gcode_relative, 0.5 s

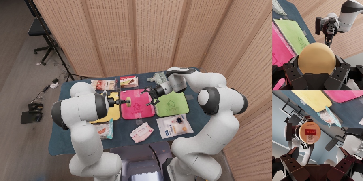R 442 -31 217, -33 92 -22, -74 -40 -55, 85. L 442 86 193, 8 -98 -16, -48 -17 86, 76. Camera -138 47 1182, 57 -2 -82, -5 -100 -1

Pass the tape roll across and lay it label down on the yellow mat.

T1 G91 G1 X5.5 Y6.5 Z-9.9 A-11.2 B-7.0 C15.6 S85.0
T2 G91 G1 X18.9 Y63.0 Z-32.0 A20.8 B1.9 C1.3 S35.6
